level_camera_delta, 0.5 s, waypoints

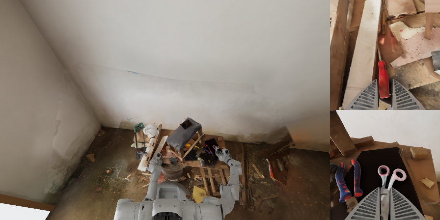R 538 1430 662, -15 68 72, 99 6 15, 19. L -114 1438 585, 10 86 50, 92 11 -37, 27. Camera 1460, -3 73 68, 100 4 0

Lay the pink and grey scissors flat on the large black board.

R500500500500500500481 L501500501500500500501
